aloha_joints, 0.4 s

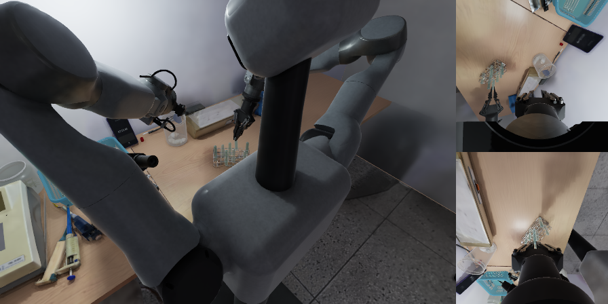R joints 108 33 -147 111 -122 13 61, 366 -256 118, 3 41 -91, -100 3 -2, 10. L joints 89 81 -64 -108 61 -2 -6, 518 -113 250, 49 -59 -64, 87 34 35, 27. Camera -160 258 733, 54 -49 -69, -67 -74 0
[1.561, 1.417, -1.122, -1.890, 1.063, -0.031, -0.102, 0.31, 1.883, 0.581, -2.571, 1.931, -2.124, 0.221, 1.064, 0.11]

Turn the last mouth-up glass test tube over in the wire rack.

[1.561, 1.417, -1.122, -1.890, 1.063, -0.031, -0.102, 0.31, 1.872, 0.536, -2.569, 1.920, -2.139, 0.215, 1.076, 0.00]
